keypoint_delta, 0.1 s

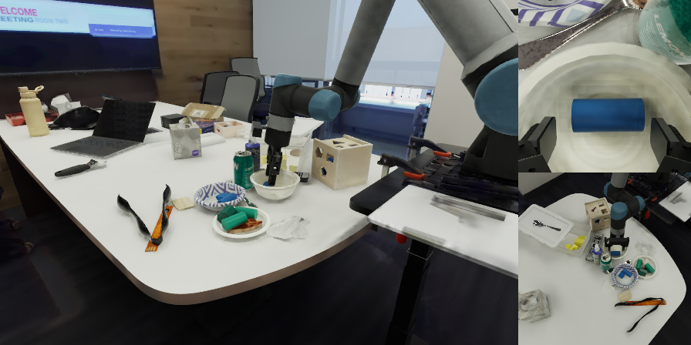R 33 354 822, -16 99 -2, -6 1 100, 66. Camera 418, 0 38 92, 100 0 0

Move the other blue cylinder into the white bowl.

R463449476500503512535502502
